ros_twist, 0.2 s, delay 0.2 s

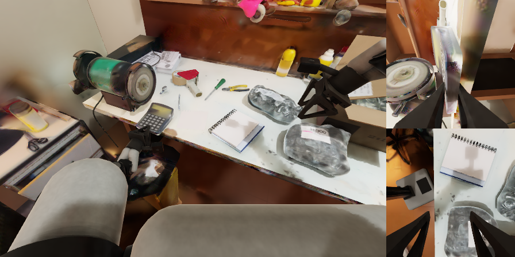R 418 -251 232, 18 38 -91, 91 -42 0, 61. L 551 265 12, 97 -24 -8, -8 2 -100, 19. Base. Camera 63 60 517, 70 0 -72, 0 -100 0

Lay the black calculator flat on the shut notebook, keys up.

right_twist: {linear: {x: 0.000, y: 0.000, z: 0.000}, angular: {x: 0.00, y: 0.00, z: 0.00}}
right_gripper: {position: 0.062}
left_twist: {linear: {x: -0.002, y: -0.005, z: 0.047}, angular: {x: 0.00, y: 0.03, z: 0.00}}
left_gripper: {position: 0.000}
cmd_vel: {linear: {x: 0.000, y: 0.000}, angular: {z: 0.00}}
